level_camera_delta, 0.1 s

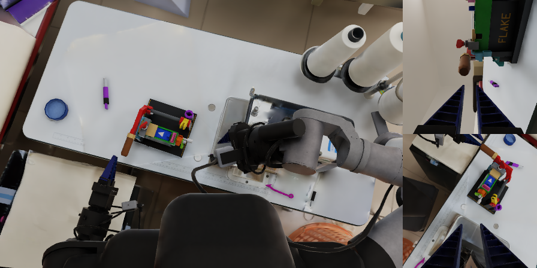R 55 920 129, -58 81 2, -27 -22 94, 31. L -260 1045 115, 31 3 95, -2 100 -3, 21. Camera 1159, 0 98 18, 100 0 0

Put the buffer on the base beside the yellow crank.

R500500500500500500501 L493503518494492485499
